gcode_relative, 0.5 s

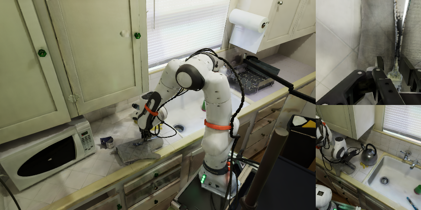R 472 43 66, 8 4 -100, -95 32 -7, 30. Camera -250 738 1105, 52 -60 -61, -76 -66 0

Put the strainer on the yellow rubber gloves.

G91 G1 X-27.9 Y-128.2 Z19.2 A2.0 B0.4 C-10.0 S29.6
